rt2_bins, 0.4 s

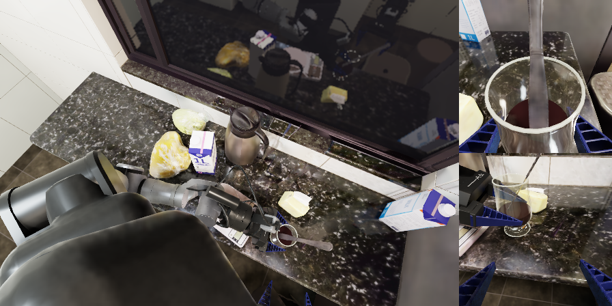R 233 -203 88, 75 56 -34, 60 -80 0, 103. L 327 -94 72, 50 -80 -33, -85 -53 0, 72. Camera 156 -17 837, 24 33 -91, 81 -59 0

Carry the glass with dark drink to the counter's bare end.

0 128 128 128 128 128 128 0 87 190 156 127 128 138 178
